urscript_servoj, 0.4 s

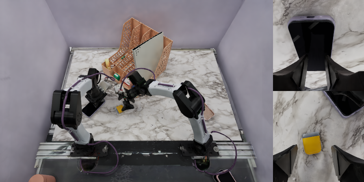R joints 47 123 84 -13 -49 -45, 256 137 65, -29 81 -51, 94 33 0, 68. L joints -4 96 58 -46 2 36, 273 305 38, 9 -3 -100, -64 -76 -3, 33. Camera -168 52 958, 50 -1 -87, 0 -100 1
servoj([0.8249, 2.1488, 1.4713, -0.2323, -0.8598, -0.7799]) # right
rq_move(52) # right
servoj([-0.0689, 1.6809, 1.0093, -0.7996, 0.0286, 0.6315]) # left
rq_move(157) # left

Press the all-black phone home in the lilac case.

servoj([0.8315, 2.1546, 1.4460, -0.1888, -0.8730, -0.7874]) # right
rq_move(55) # right
servoj([-0.0696, 1.7449, 0.9166, -0.6243, -0.0115, 0.6081]) # left
rq_move(160) # left
